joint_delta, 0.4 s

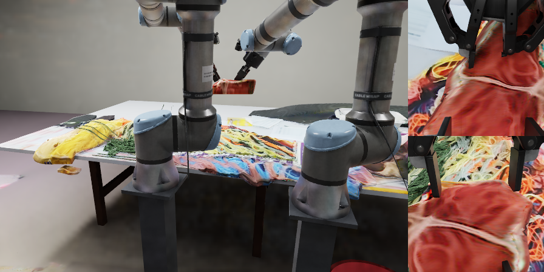R joints -54 -94 -108 -47 118 -50, 467 82 271, -1 57 -82, 100 2 0, 33. L joints -67 -82 -105 -93 61 109, 460 154 298, 4 -51 -86, -99 -11 1, 72. Camera -728 -120 425, 92 26 -31, 27 -96 0

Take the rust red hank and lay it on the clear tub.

R500500500500500500467 L524502546439506527501
